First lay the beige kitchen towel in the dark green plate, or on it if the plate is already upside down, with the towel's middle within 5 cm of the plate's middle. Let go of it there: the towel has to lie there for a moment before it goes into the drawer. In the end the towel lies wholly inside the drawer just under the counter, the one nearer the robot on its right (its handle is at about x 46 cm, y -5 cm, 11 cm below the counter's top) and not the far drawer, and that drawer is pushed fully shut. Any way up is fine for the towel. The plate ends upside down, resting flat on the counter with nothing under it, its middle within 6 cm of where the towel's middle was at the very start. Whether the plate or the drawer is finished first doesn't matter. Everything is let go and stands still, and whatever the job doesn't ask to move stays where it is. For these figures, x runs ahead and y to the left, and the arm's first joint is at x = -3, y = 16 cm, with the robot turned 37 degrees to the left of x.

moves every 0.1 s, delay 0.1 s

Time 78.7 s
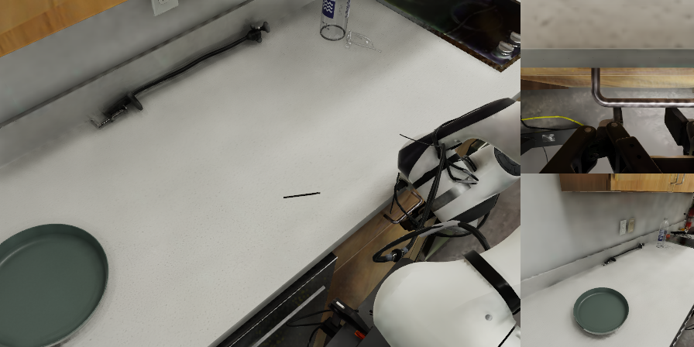C551 R589760428474593525574502567046e608605360

R495503510502502499500
R495503509502502500500
R495502509
R496501507
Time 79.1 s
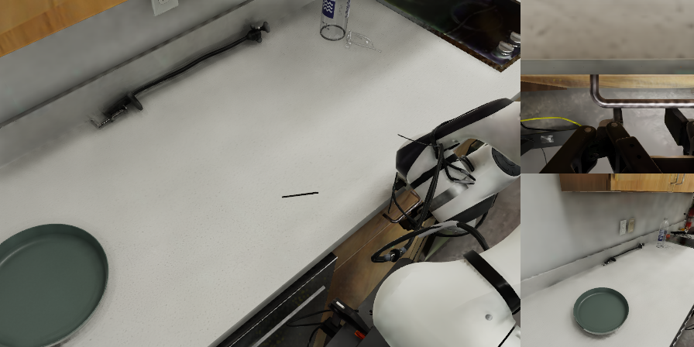C551 R589761429475593526574501567046e608606360

R497500505
R498499504
R498498503
R498498503
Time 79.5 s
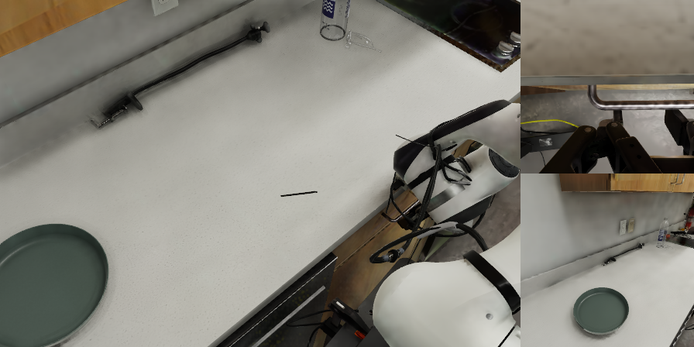C551 R588762430475593527575501566046e609607360

R498498503
R498498503
R498498503
R498498503
R498498503
R498498503
R498498503
R508494494
R518490486
R525474476500500499500
R529459466498499498500
R523441459496497495500
R513427455493496494500
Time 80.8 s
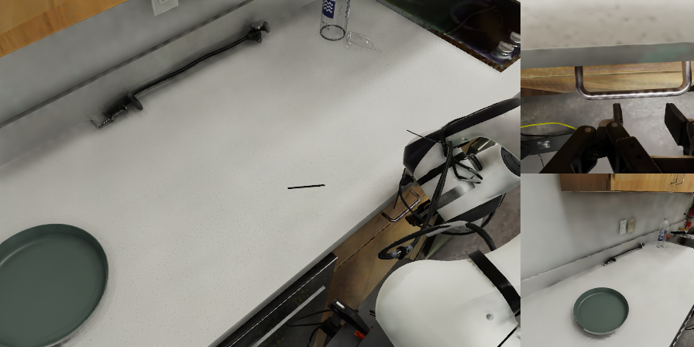C551 R592758430476592530577500564046e611605357

R505441458492496495500
R500437457491497495500
R498436456490497494500
R492436456490495494500
